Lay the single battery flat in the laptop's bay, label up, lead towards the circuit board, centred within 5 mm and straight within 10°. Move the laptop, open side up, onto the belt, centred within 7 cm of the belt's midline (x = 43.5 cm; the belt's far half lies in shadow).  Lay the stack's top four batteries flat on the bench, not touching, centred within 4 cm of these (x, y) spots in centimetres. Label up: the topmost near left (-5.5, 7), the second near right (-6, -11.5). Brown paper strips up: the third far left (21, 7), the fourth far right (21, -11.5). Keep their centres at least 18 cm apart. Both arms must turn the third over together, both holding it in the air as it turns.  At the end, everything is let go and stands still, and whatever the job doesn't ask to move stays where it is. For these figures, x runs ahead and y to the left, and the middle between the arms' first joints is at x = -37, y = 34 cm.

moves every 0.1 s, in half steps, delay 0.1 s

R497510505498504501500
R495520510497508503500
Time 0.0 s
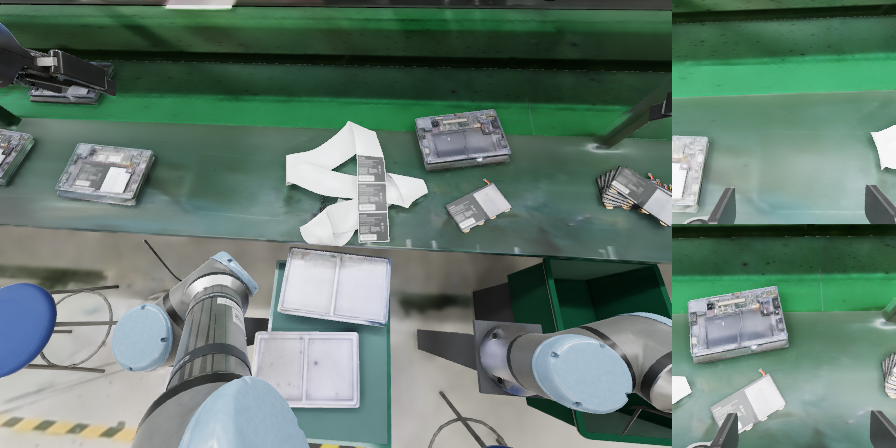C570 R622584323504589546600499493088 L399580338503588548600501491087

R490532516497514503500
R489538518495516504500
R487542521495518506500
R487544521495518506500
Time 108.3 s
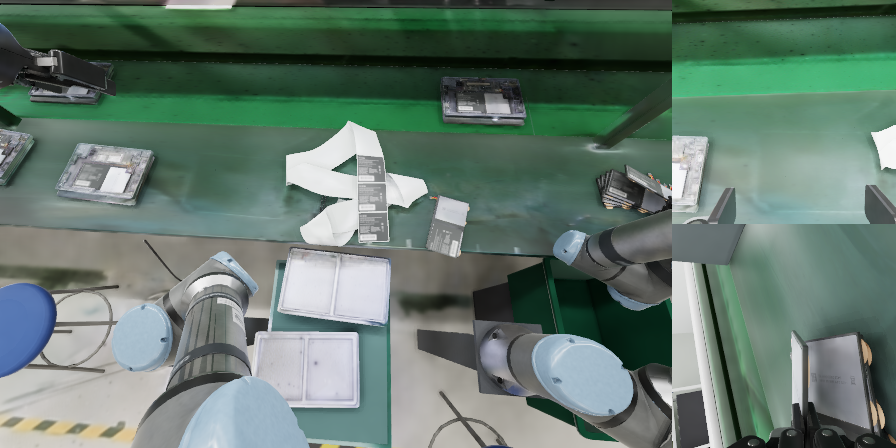C570 R711667326558548565468587464005 L399580338503588548600501491087

R502494499
R502496499
hold
hold
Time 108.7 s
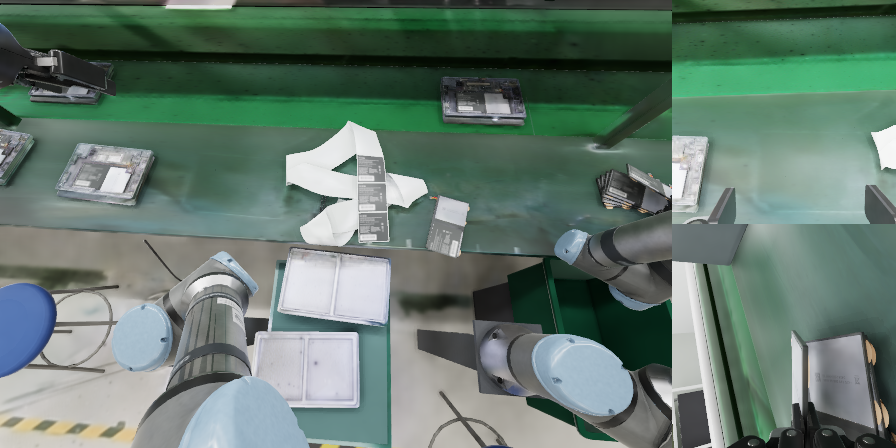C570 R711666326558548565468588464005 L399580338503588548600501491087

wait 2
R496500501498496501495
R483502505494486500495
R465500509488472502495
R440500510484456501495
R417496509480440502495
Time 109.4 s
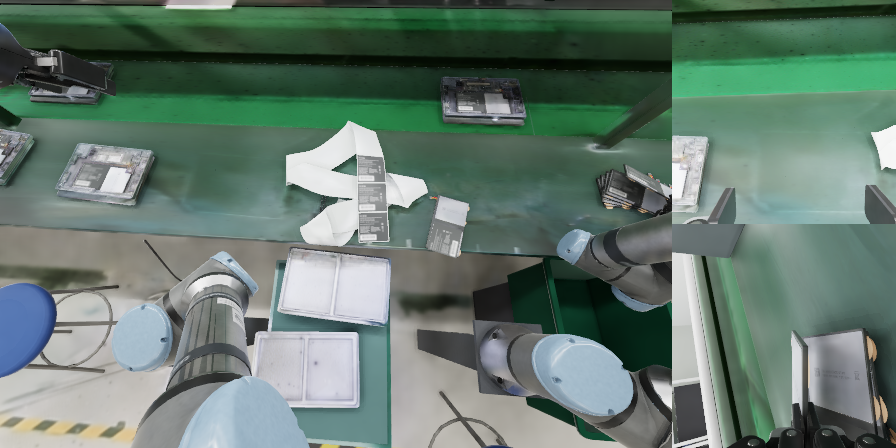C570 R709666327553550568470586459005 L399580338503588548600501491087

R392488504480426504495
R372478498484418503495
R357464490490412503495
R348452482497412503495
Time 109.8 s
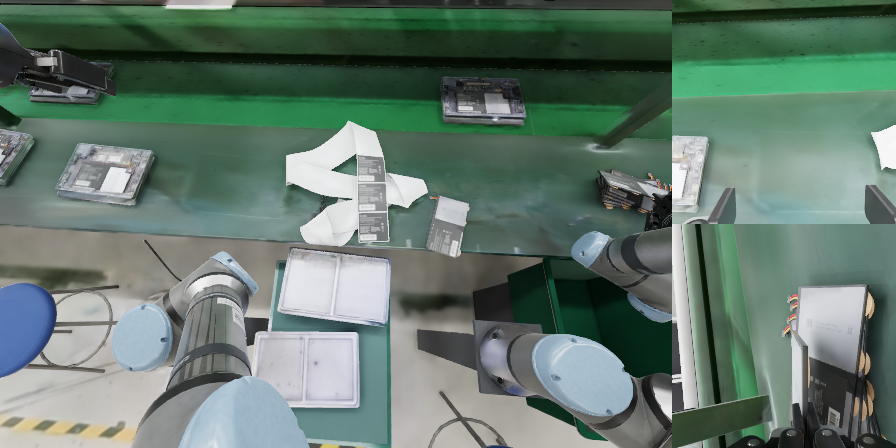C570 R696664328530557577484582445005 L399580338503588548600501491087

R350442475503416503495
R361436470509424503495
R382438469511438503495
R411450475511454503495
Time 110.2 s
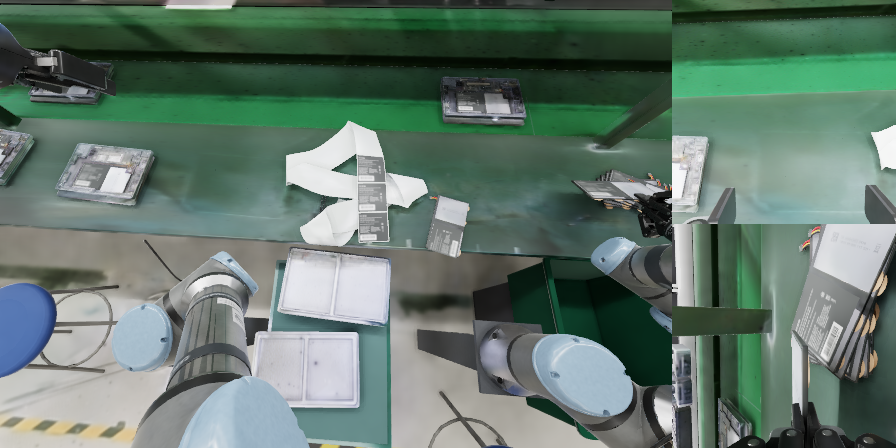C570 R678658325502556583503583444005 L399580338503588548600501491087

R440466483509470501495
R465480490507482502495
R481490493502492501495
R491496497
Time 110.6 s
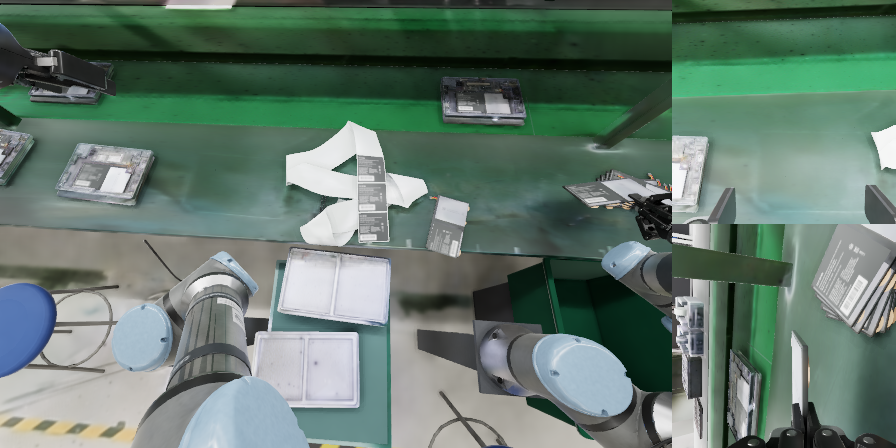C570 R672653323491553584509585448005 L399580338503588548600501491087

R495500497
hold
hold
hold
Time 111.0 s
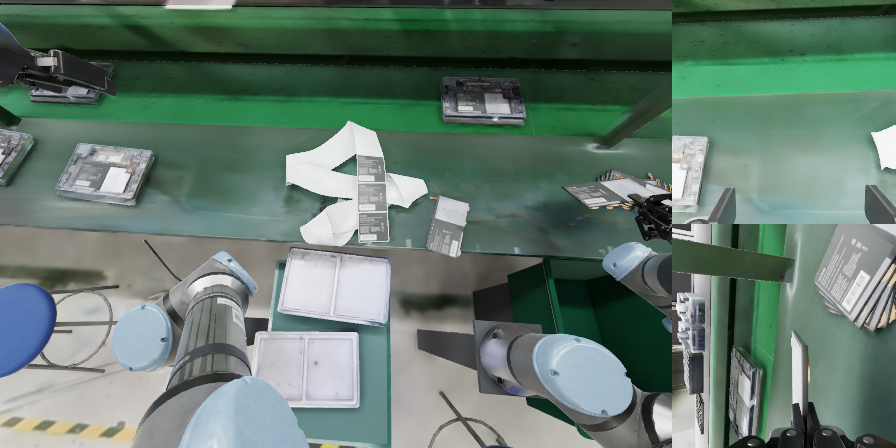C570 R671653322490553584509585448005 L399580338503588548600501491087

R496504501500496500495
R489512504498490499495
R473524506493480496495
R456538507488470495495
R437550507486458494495
R420556506486446494495
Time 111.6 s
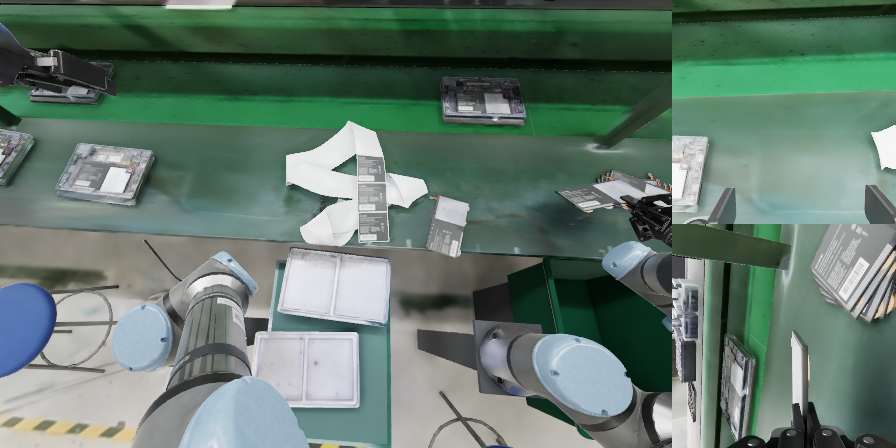C570 R667657323484556581515583446005 L399580338503588548600501491087

R406560502486438494495
R394560497487430498495
R386556489491426499495
R380548485494426502495
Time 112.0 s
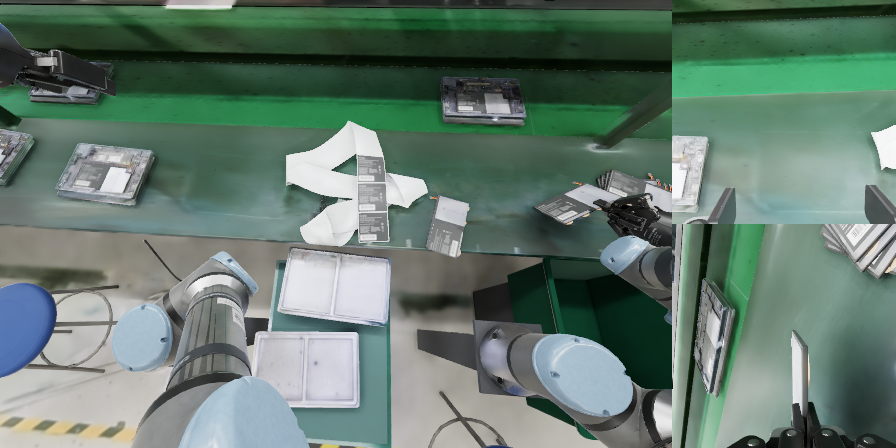C570 R655664323464562570531579447005 L399580338503588548600501491087

R381540480499428504495
R386530476502432508495
R396520475505438509495
R409512478505446511495
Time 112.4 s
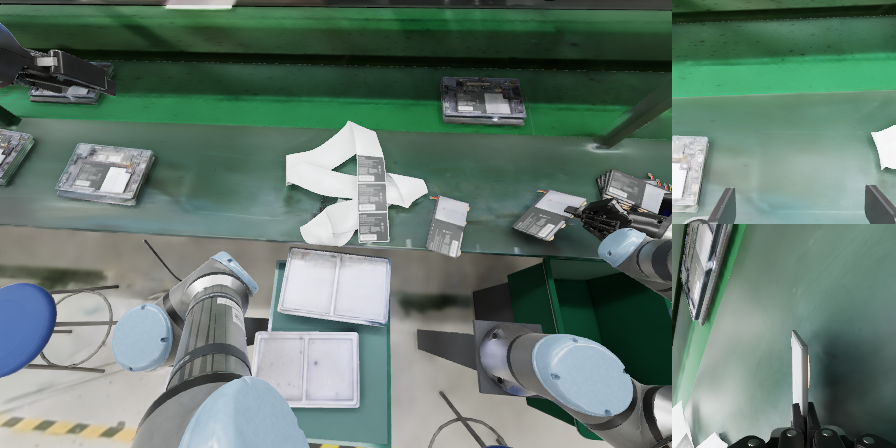C570 R641669320444561556544579457005 L399580338503588548600501491087

R427506481507456508495
R447502485504470507495
R466500492504480505495
R482500495503490503495
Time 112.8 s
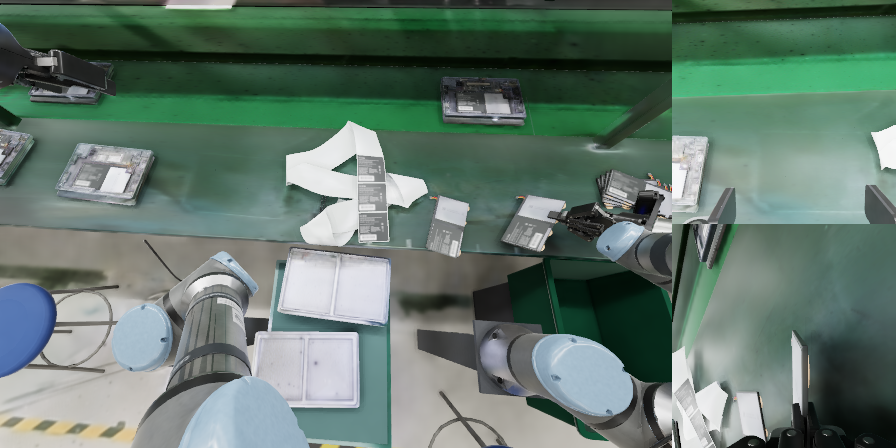C570 R632670317433558547547582467005 L399580338503588548600501491087

R492498500502494501495
hold
hold
hold
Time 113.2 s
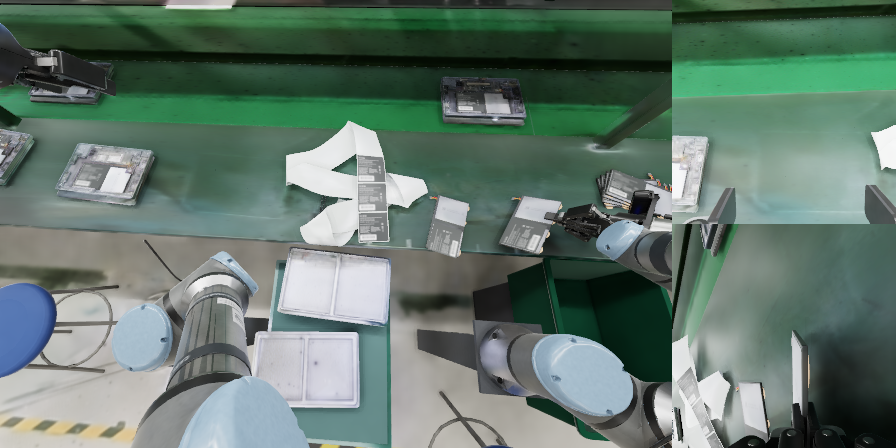C570 R631670317431557545547582468005 L399580338503588548600501491087

hold
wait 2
R500508500
R500514500
R499520498
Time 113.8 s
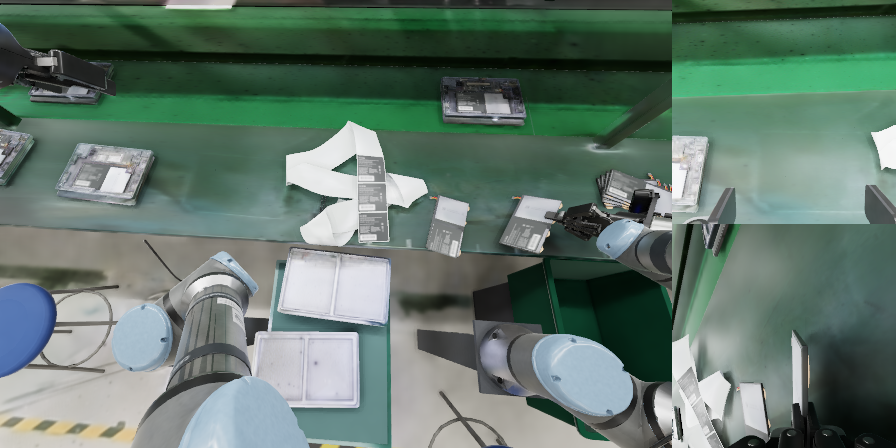C570 R631670317431557545548582469005 L399580338503588548600501491087

R499524498
R499520498498500501519
R499516496498500501519
R499510496498500501519
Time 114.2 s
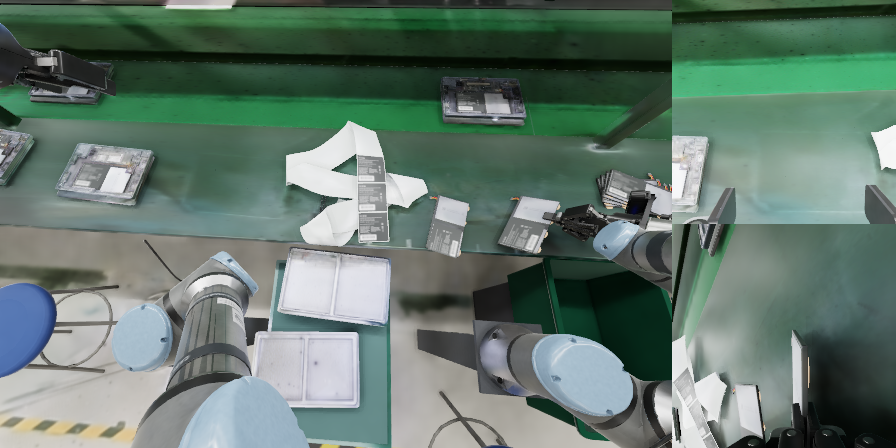C570 R632673317431557545548582469005 L399580338503588548600501491087

R499506498500500500519
R499504498500500500507
hold
hold
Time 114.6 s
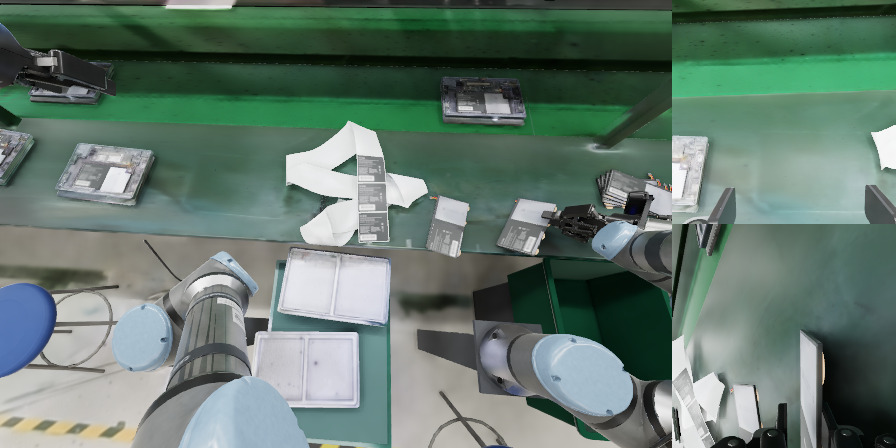C570 R632673317431557545548582469024 L399580338503588548600501491087

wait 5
R503508497
R507518496
R510528493
R512534492
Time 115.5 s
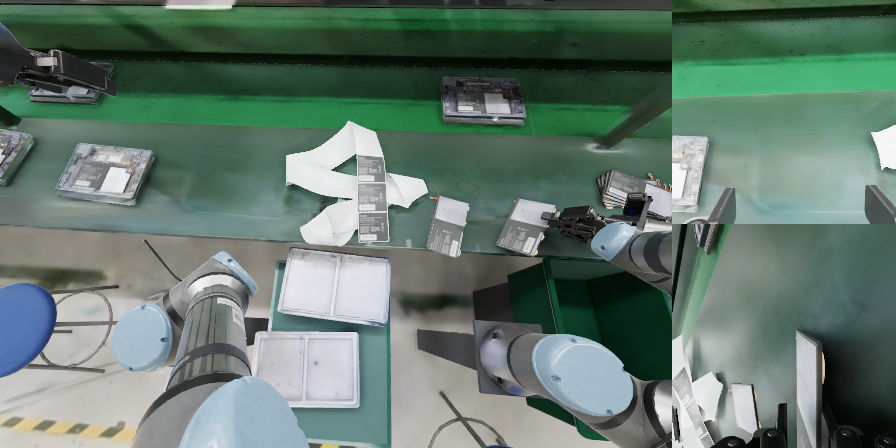C570 R632675317431557545547582469024 L399580338503588548600501491087

R514534491
R516534491
R522526489
R525516486
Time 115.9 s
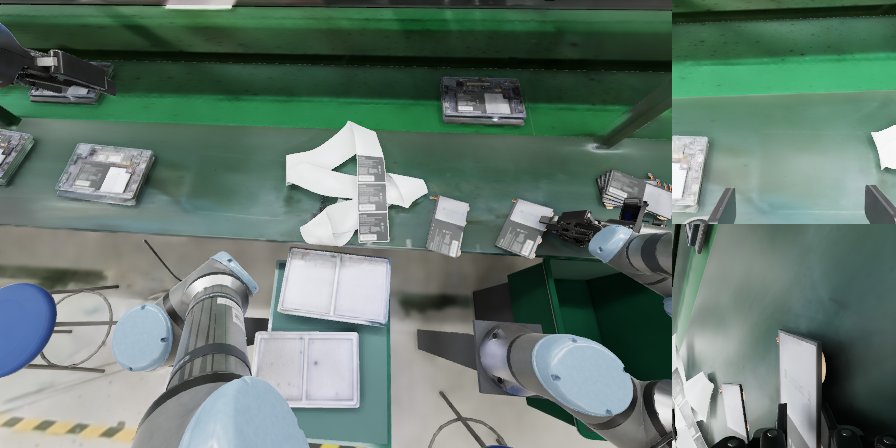C570 R633679315431557545547582469024 L399580338503588548600501491087

R531508484
R532500482
R532480482
R532458482
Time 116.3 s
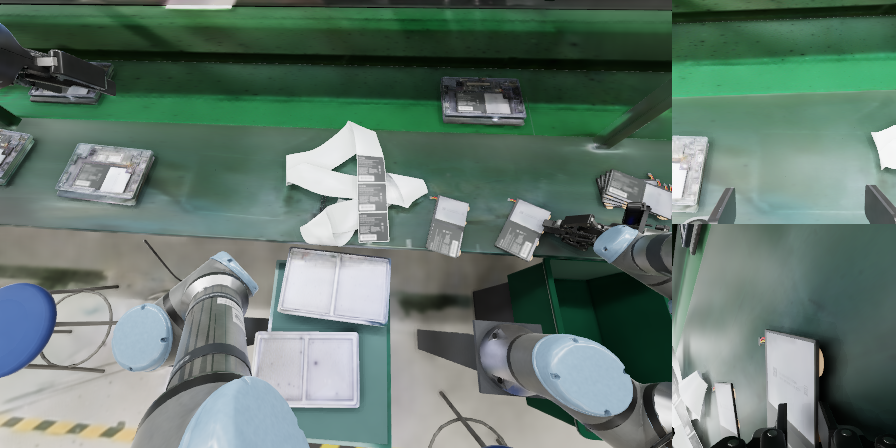C570 R637680313431557545547582469024 L399580338503588548600501491087

R523454487500500500521
R516458491500500500521
R509464495500500500540
R506470498499500498540
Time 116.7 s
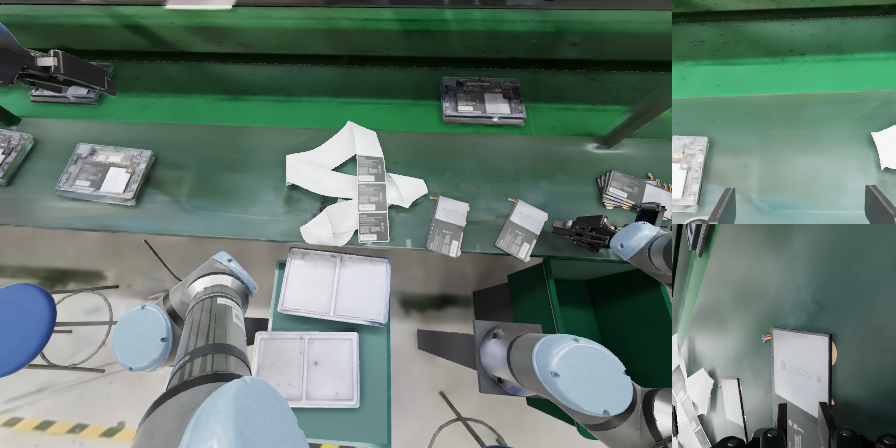C570 R639675311431557545547582468038 L399580338503588548600501491087

R504474501499500498540
R502476501499500498540
R502452501500500500529
R502428501500500500524
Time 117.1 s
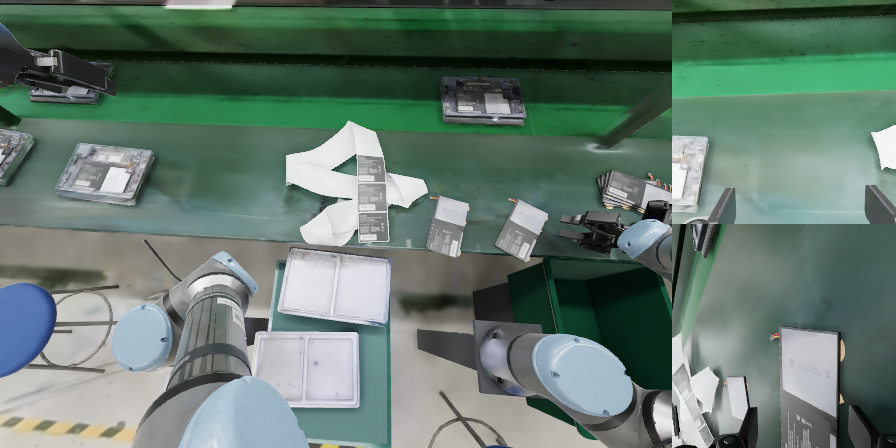C570 R639672311431557545548582468077 L399580338503588548600501491087

R501434502500500500511
R501448502
R501468502
R501482502
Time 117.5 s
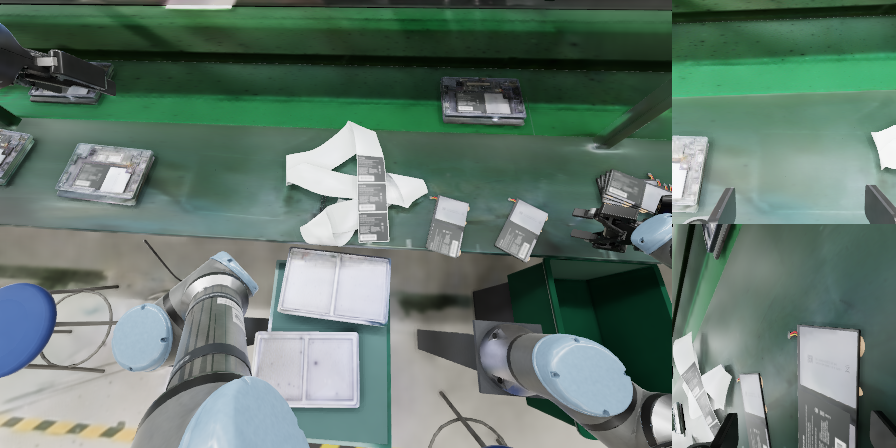C570 R639665311431557545547582468088 L399580338503588548600501491087

R501490502
R501494502
R501498502
hold
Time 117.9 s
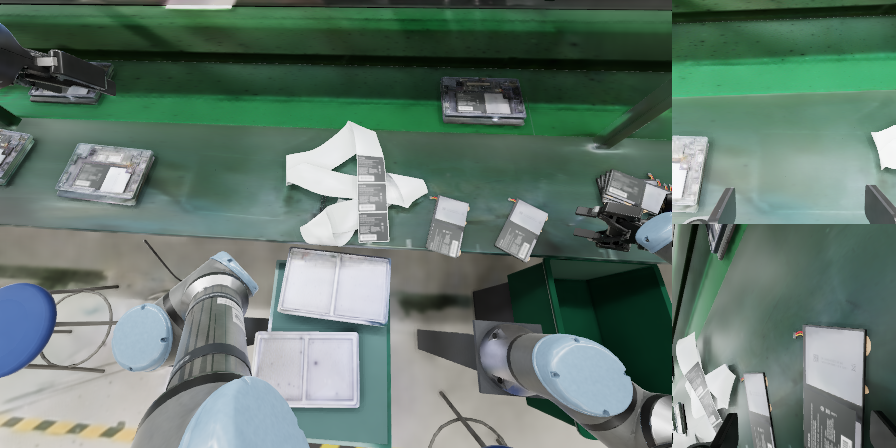C570 R640663311431557545547582468088 L399580338503588548600501491087

hold
hold
hold
hold
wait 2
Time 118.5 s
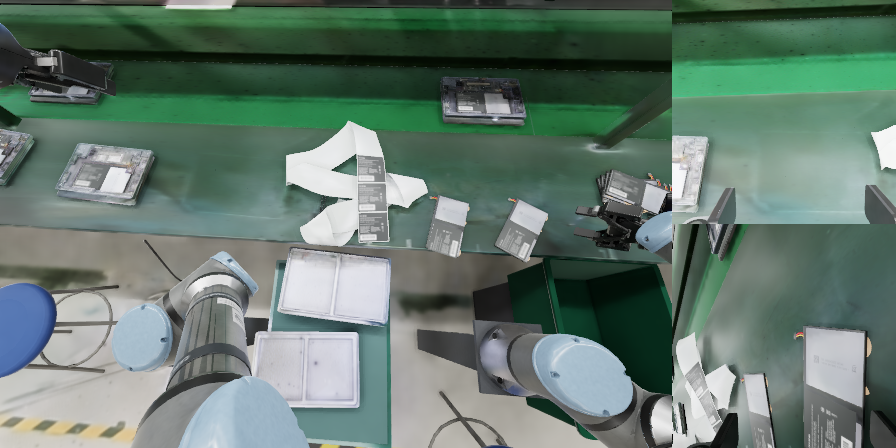C570 R640663312431557545548582468088 L399580338503588548600501491087

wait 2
R502502499
R507504502494502500500
R517510507487506500500
R529516512479510498500
R543524518468514499500
R555530523460520498500
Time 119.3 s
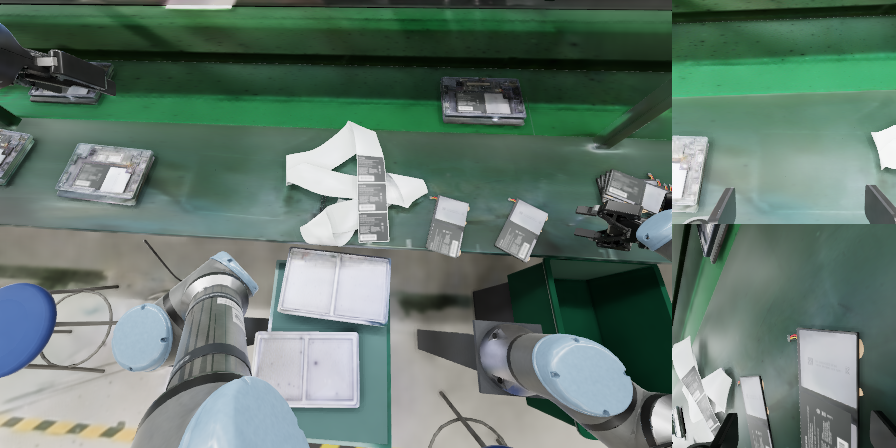C570 R642665312433560543547580462088 L399580338503588548600501491087

R569534527451524498500
R580538530444530496500
R592542534439536494500
R602542538434540491500
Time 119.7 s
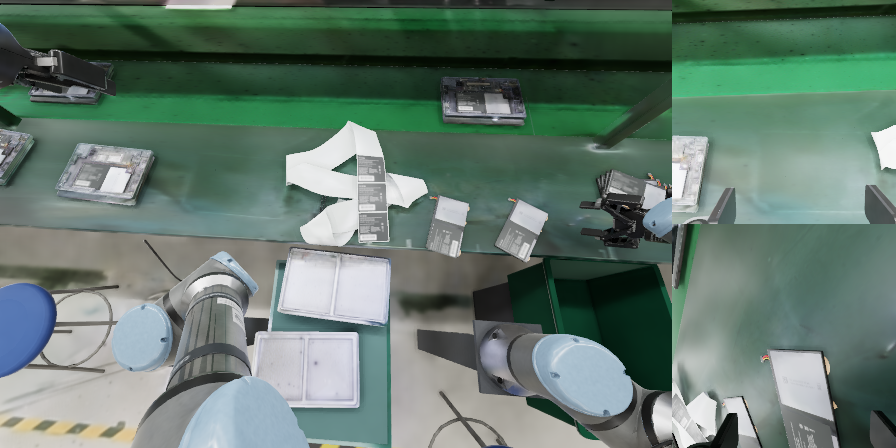C570 R650669316438569537542569442088 L399580338503588548600501491087

R610542539433546487500
R620542543431552486500
R627540545431556481500
R633536545433562479500
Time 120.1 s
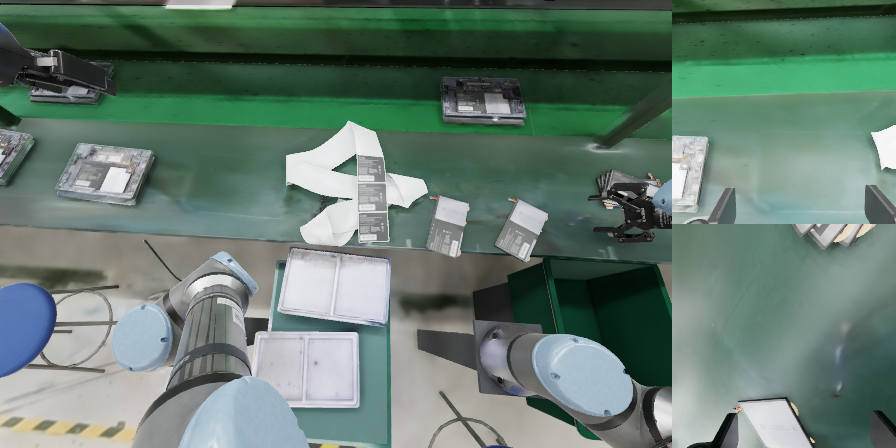C570 R663675321448581526531547418088 L399580338503588548600501491087

R636532546434564476500
R638526548437568473500
R640520547443570471500
R638516548446570468500
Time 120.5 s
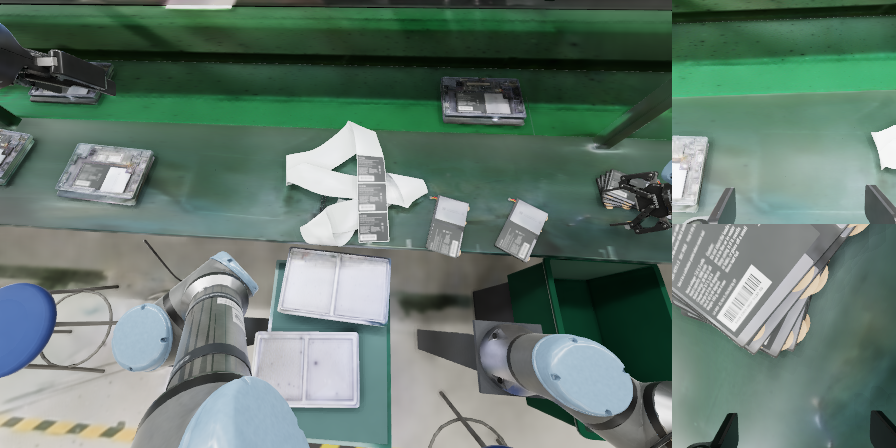C570 R680679326462591515510520403088 L399580338503588548600501491087

R636510546452570467500
R629506546458568467500
R622500544462564466500
R613496541469560468500
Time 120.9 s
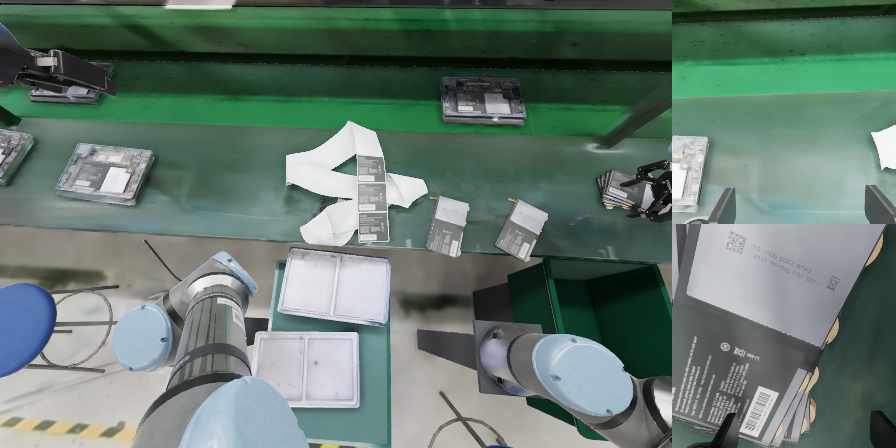C570 R696680332478597504483501401088 L399580338503588548600501491087

R602494538474556468500
R590492533479550471500
R576492529484542476500
R560492524487534479500
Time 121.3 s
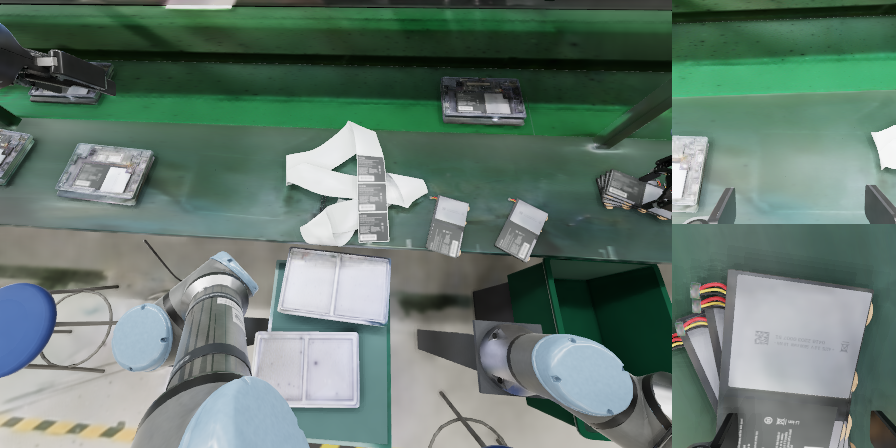C570 R708680336490599497461494408088 L399580338503588548600501491087

R543494518491524486500
R528494510495516491500
R517496507496508495500
R509498503
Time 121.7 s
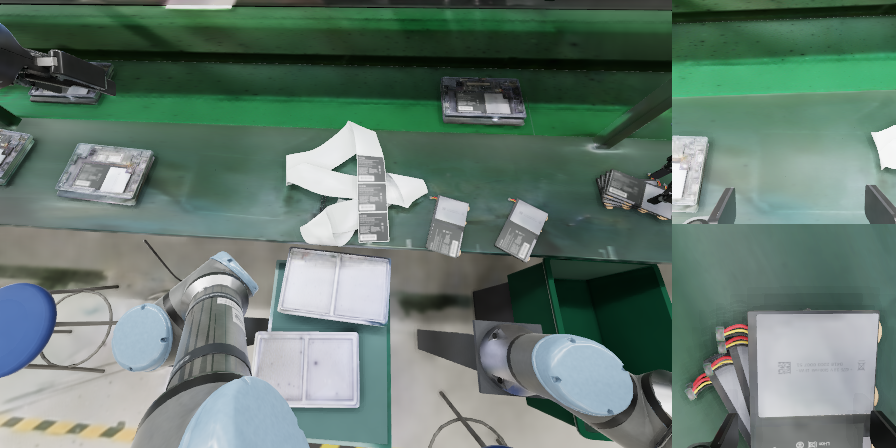C570 R713679338496600495452493413088 L399580338503588548600501491087

R505498503
hold
hold
hold
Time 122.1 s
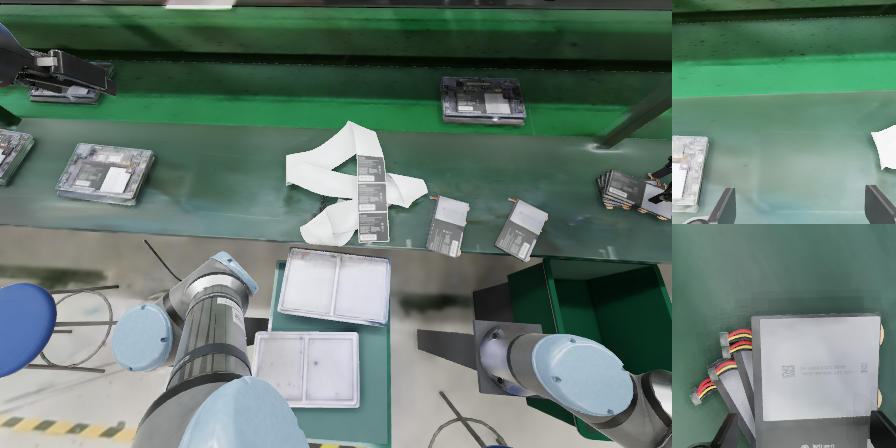C570 R713679338496600494451493413088 L399580338503588548600501491087

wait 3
R498510499
R497520497
R497524497
R496526495
R496522495
R496518495
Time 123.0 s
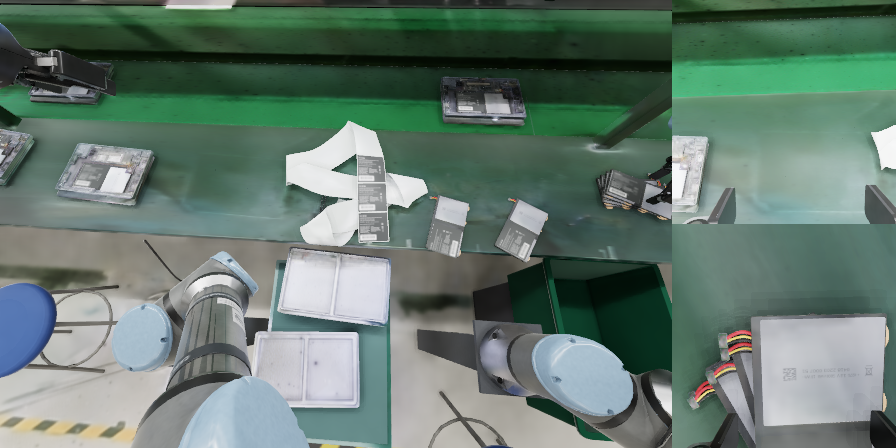C570 R713682338496600494451493413088 L399580338503588548600501491087

R496514493
R493510492
R489506485
R487504479500502500500
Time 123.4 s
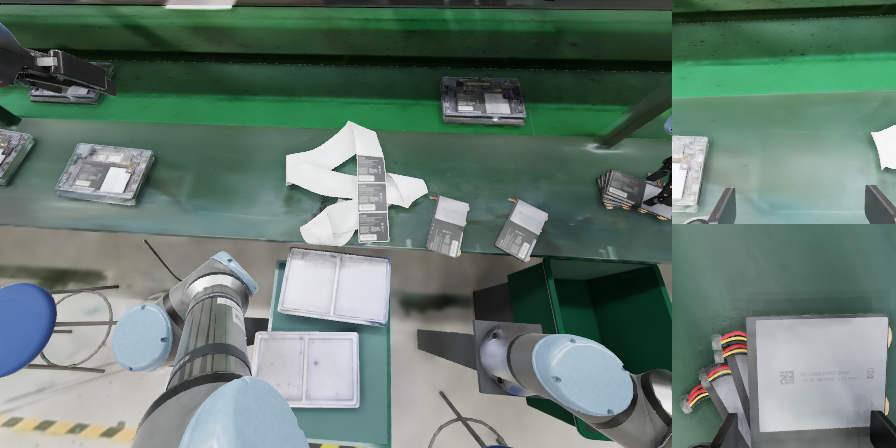C570 R713683337496600494451493413088 L399580338503588548600501491087

R484500474500504500500
R483498472502508499500
R480498470502510499500
R480498469502510499500
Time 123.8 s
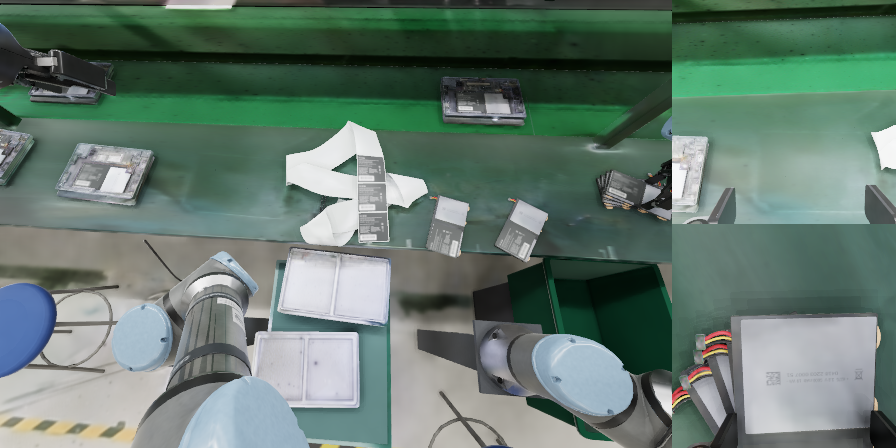C570 R711683334496600494450493414088 L399580338503588548600501491087

R480500469500512500500
R479500467500512500500
R485490473504510499500
R489480478507506496500
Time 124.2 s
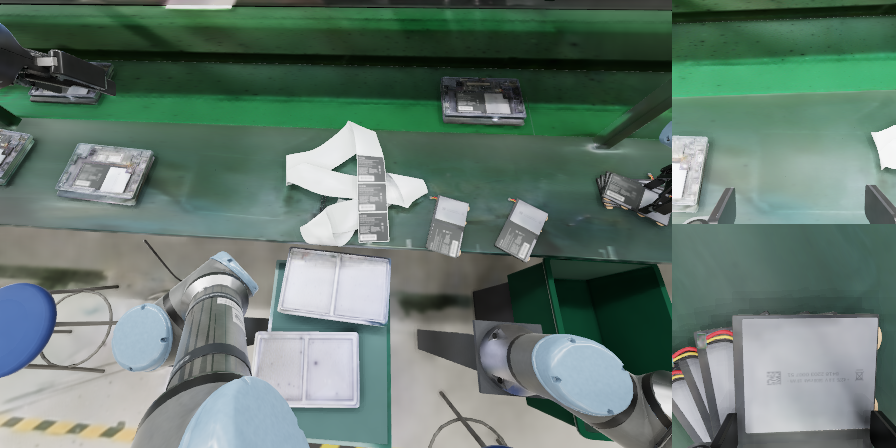C570 R708683331496600494446493416088 L399580338503588548600501491087

R493476477517504488485
R494474473528502481485
R494476468538500474473
R493480464542500473473
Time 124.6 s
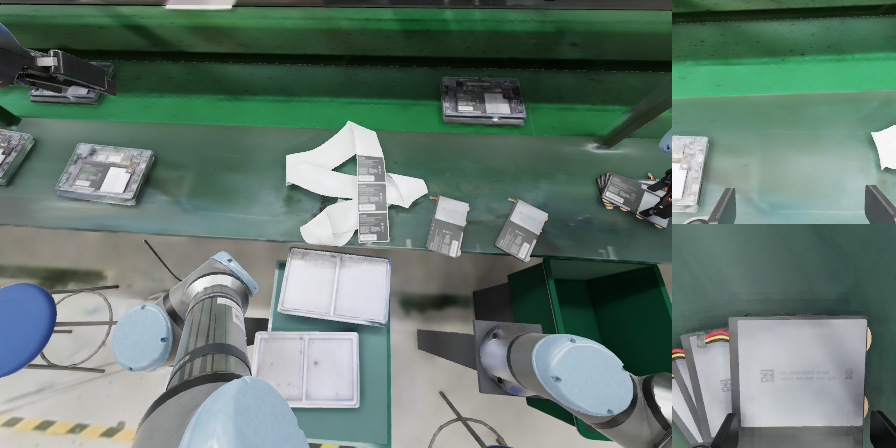C570 R707681328501600502444503417074 L399580338503588548600501491087

R495484470535500477486
R495486470535500477476
R496486472533500477487
R496486474531500480488
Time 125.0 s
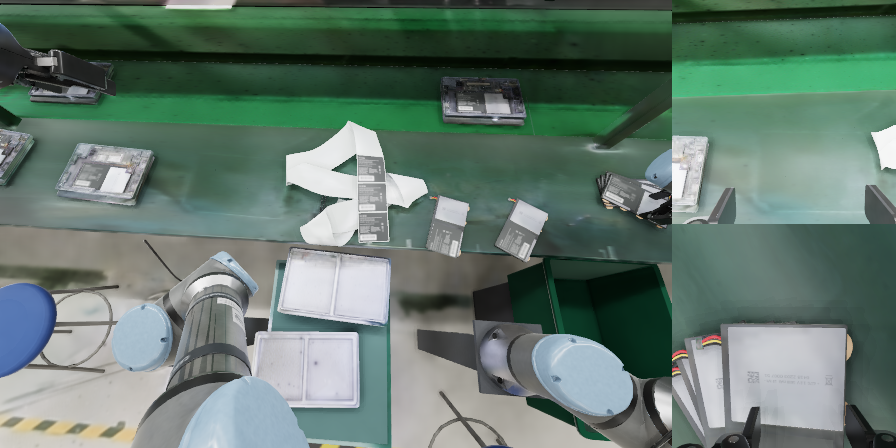C570 R707679325512598518446521419060 L399580338503588548600501491087

R496486474531500480476
R494486475530500480487
R495488476528500481488
R495488478524500484488
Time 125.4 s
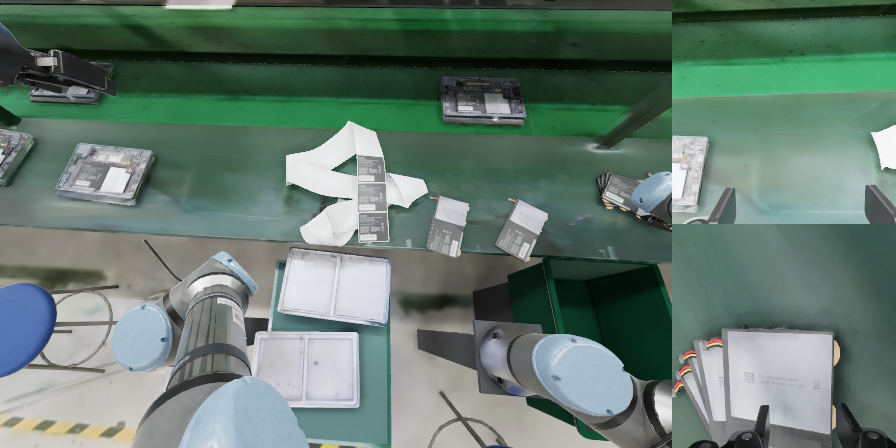C570 R706677322520593530448536423037 L399580338503588548600501491087

R495490478524500484490
R496492480523500485490
R497492482523500485490
R497494482521500485490
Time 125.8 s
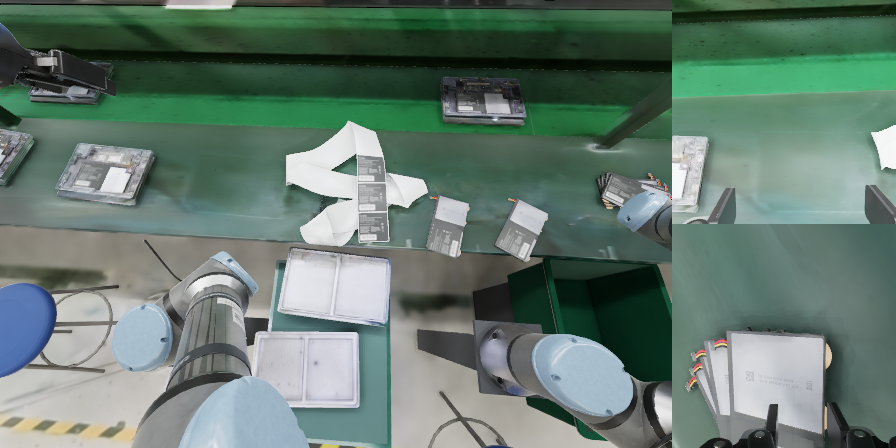C570 R706676320526588539451547427028 L399580338503588548600501491087

R495496485519500488500
R496498487523500485500
R496500489524500484500
R497502490526500482500
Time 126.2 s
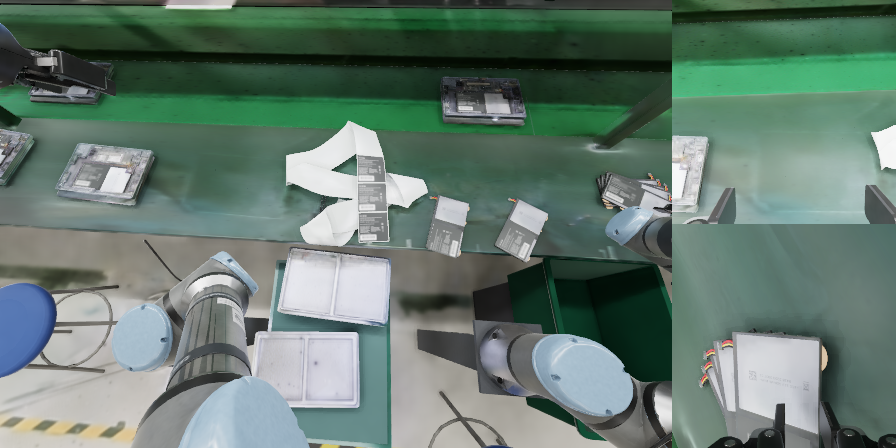C570 R706676319531583547454556431027 L399580338503588548600501491087

R495502491524500484500
R495504491524500484500
R496504493524500484500
R496504493524500484500
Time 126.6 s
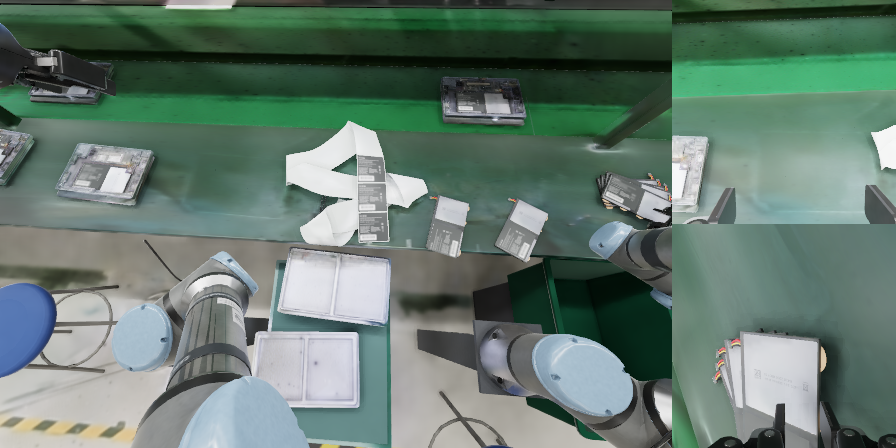C570 R705676318537575555458566438027 L399580338503588548600501491087

R496504493524500484500
R498502492521500485500
R498502492521500485500
R498502492521500485500
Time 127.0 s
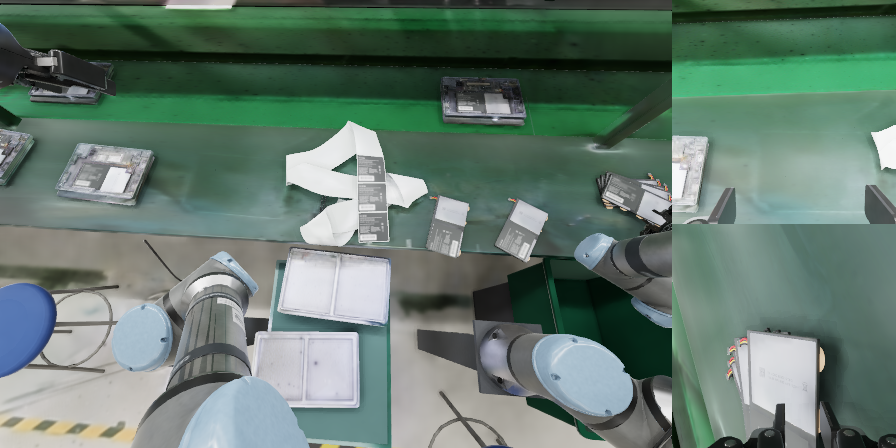C570 R705676318541567562463574444027 L399580338503588548600501491087

R496502493523500485500
R496502493523500485500
R496502493519500488500
R498502492514500491500
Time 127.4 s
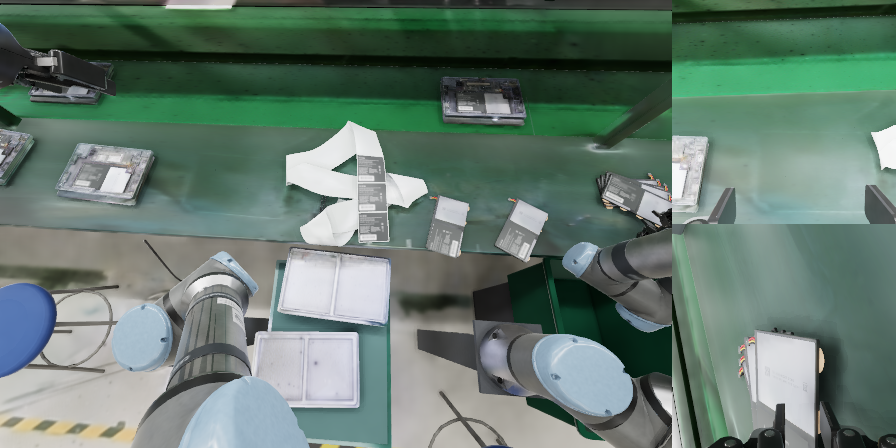C570 R705677318545558568468581452027 L399580338503588548600501491087

R498502494509500495500
R498500494505500496500
R499500496
hold
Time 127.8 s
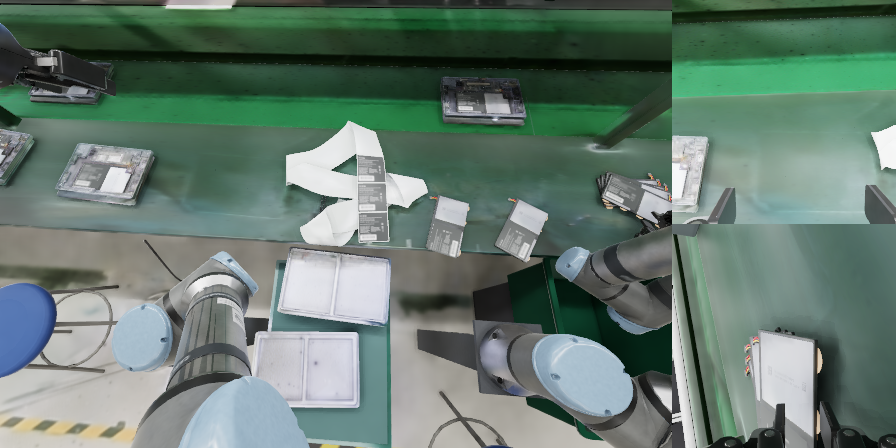C570 R705677317547555570470584455027 L399580338503588548600501491087

hold
hold
hold
hold
